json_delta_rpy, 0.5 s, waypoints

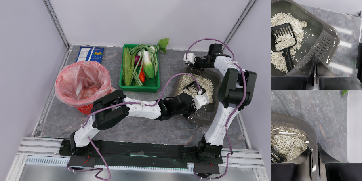R 510 -298 89, 45 54 -71, 88 -13 46, 10. L 202 -269 115, 31 -88 -36, -95 -32 -2, 0. Camera -150 32 848, 52 1 -85, 5 -100 2

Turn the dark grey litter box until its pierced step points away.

{"right": {"position": {"x": 2.3, "y": -0.9, "z": 1.9}, "rotation": {"roll": -0.1, "pitch": -0.5, "yaw": -0.5}, "grip": 0.04}, "left": {"position": {"x": -3.8, "y": -8.3, "z": 7.8}, "rotation": {"roll": -2.1, "pitch": 0.0, "yaw": 0.0}}}
